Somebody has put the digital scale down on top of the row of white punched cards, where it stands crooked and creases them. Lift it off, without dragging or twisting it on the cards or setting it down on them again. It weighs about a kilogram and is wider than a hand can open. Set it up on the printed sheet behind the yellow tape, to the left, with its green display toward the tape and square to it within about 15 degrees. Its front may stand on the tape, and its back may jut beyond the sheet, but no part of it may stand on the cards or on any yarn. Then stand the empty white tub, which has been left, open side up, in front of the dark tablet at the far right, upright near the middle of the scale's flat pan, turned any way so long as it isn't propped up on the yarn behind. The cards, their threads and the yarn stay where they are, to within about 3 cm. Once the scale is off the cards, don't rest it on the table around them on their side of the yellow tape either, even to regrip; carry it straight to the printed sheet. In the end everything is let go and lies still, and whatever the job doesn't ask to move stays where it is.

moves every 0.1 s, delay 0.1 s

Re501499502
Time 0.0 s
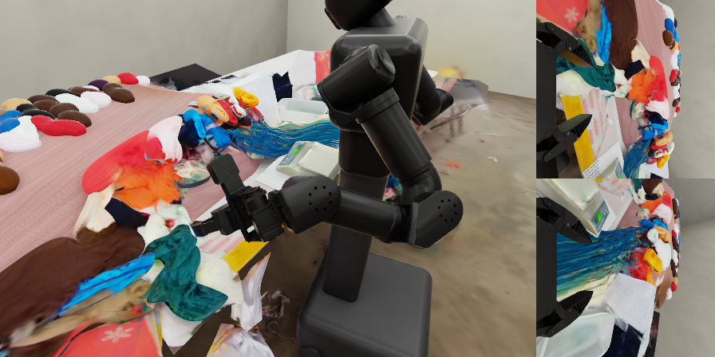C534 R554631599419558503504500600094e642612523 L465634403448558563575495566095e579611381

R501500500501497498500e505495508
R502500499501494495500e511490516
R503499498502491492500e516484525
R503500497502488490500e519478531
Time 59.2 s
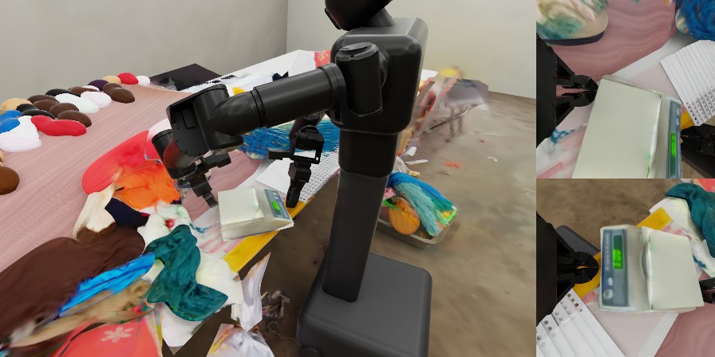C534 R519682471478593472479524595000e565608564 L453682475525593528541516410000e475574405

R485493495498507503500 L512501510501506498500
R485494495498507503500 L512501509501506498500
R485494496498507503500 L512501508500506498500
R484494496498507503500 L511502508500505498500
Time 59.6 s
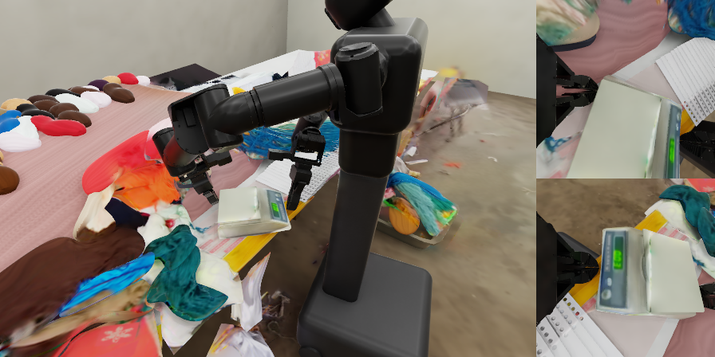C534 R519681467477593470485527595000e566611562 L454682479526593527535517408000e475575408

R484495497499507503500 L511502508500505498500
R484495496499507503500 L511501507500506499500
R484495497498507503500 L511501507501506499500
R484495496498507503500 L512501508501506498500
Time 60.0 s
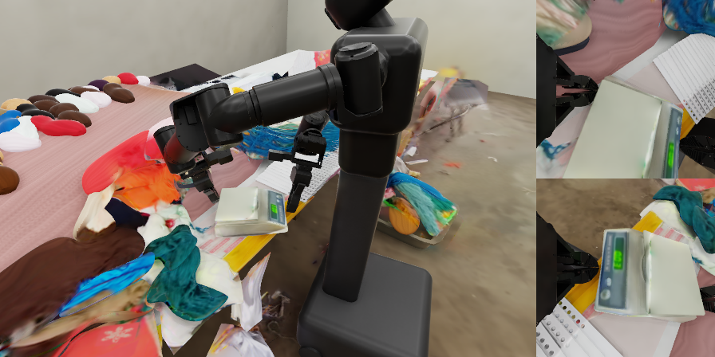C534 R519681464476592469492530595000e568613559 L455682481527593525530517406000e474575412

R483495497498508503500 L512502507500506498500
R483495497498508503500 L511502506500506498500
R483496498498508503500 L511502505500506498500
R483496498498507503500 L511502505500506499500
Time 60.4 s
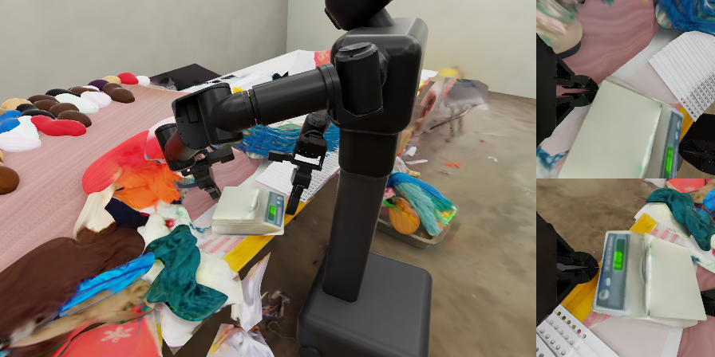C534 R518681461474591467499534594000e570615557 L456682485529593524524518405000e475576416

R483496498498507502500 L511502504500506499500
R482496498498508502500 L511502505500506498500
R482495498498508503500 L512502506500506498500
R483496499498507503500 L511502504500505499500
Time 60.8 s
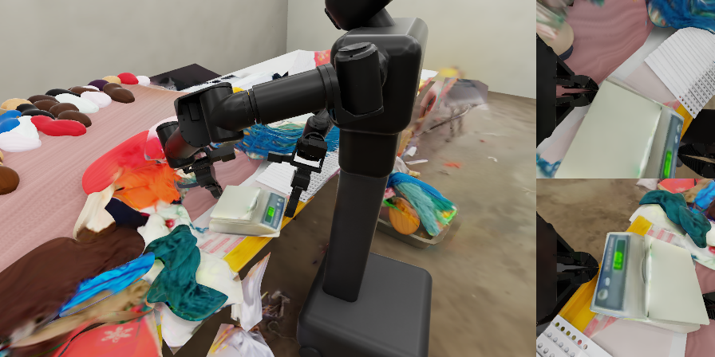C534 R517681458472590466505537593000e571617555 L458682487530593523518518403000e475577419

R483496499498507503500 L511502503500505499500
R482496498498508502500 L512502504500506498500
R482496498498508502500 L513502505500507498500
R482497500498507503500 L511503503499506499500
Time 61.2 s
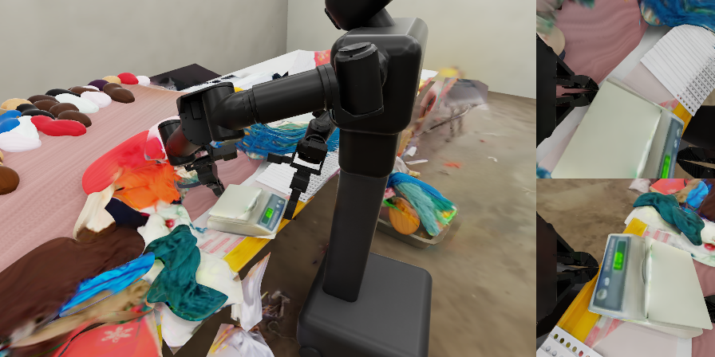C534 R515680454470588464512541591000e572618552 L459682490531593522513519403000e475578423

R482497501498507503500 L511502502499506499500
R483497500498507502500 L512502502500506499500
R483496502499506502500 L511502501500504498500
R484497503499505503500 L509502500499503498500
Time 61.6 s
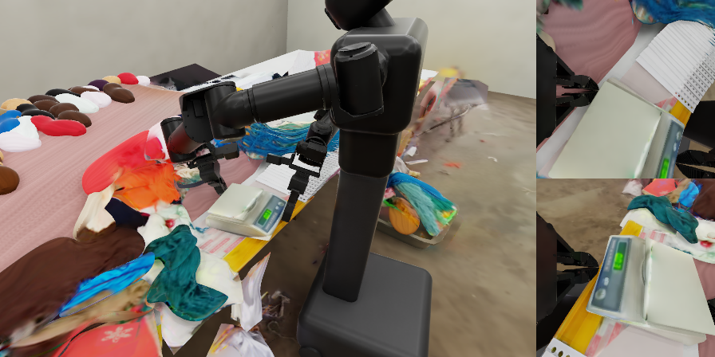C534 R514680452468587463517544588000e574620549 L461682492532593520507519402000e476579426

R484496503499505503500 L509502500499504499500
R484496502499505503500 L510502501500504499500
R485496503499505502500 L509502499500503499500
R485496504499505502500 L509502500500504498500
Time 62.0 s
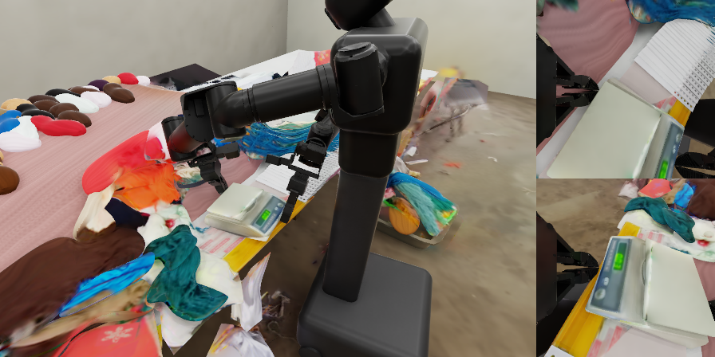C534 R513680450467586462520546587000e574621548 L462682493532593519504519402000e476579428

R485496503499505502500 L510503500500504498500
R485497503499505503500 L509503500499504499500
R485496503499504503500 L509503499499503499500
R486496503499504502500e496499500 L510503499499504499500
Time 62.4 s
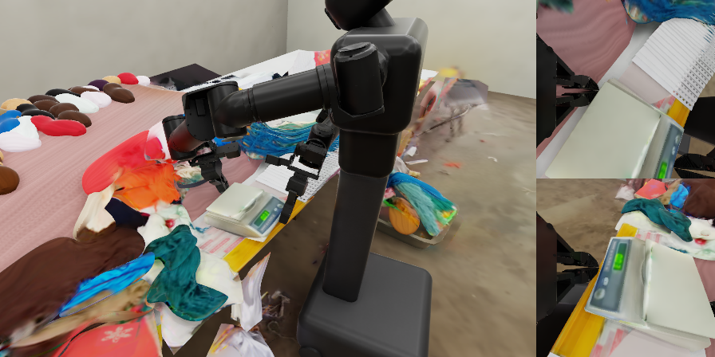C534 R511680449465585461523548585000e575621547 L462682494533593518502519402000e476579429

R485496503499505502500 L510503499500504499500
R486497502499504503500 L510503500500504498500
R486497502499504503500 L511503499499504498500
R488498504500504502500 L509503498499503499500
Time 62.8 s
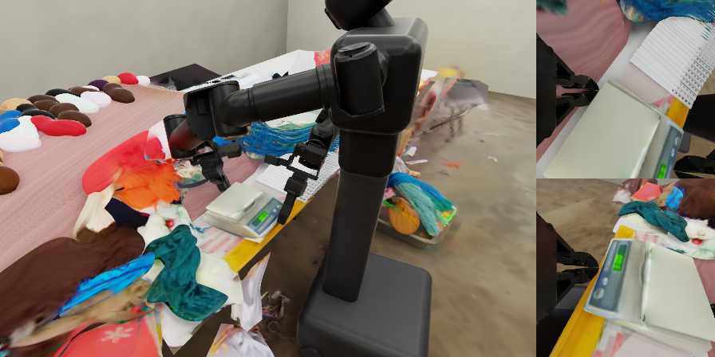C534 R510679448464584460526550583000e575621546 L463682495533593518498519402000e477580431

R488498504500504502500 L509503498499503499500
R487498503499504502500 L509503498499503499500
R487498503499504502500 L509503498499504499500
R489498504500503502500 L508503498499503498500
